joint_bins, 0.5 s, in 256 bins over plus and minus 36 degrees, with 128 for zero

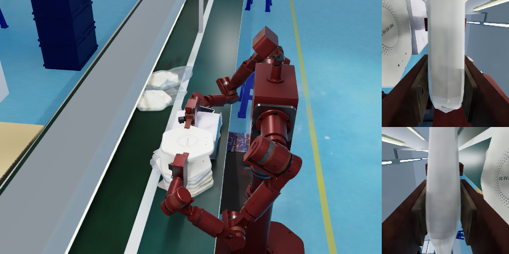R joints -63 70 48 -102 105 45 25, 352 20 228, 4 100 -1, 1 -1 -100, 20. L joints 60 81 -94 -98 -102 95 -39, 329 221 229, -6 -100 0, 0 0 100, 20. Camera 122 1552 1300, 11 -82 -56, -99 -14 0

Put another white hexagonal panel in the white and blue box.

128 128 128 128 128 128 128 1 128 128 128 128 128 128 128 160
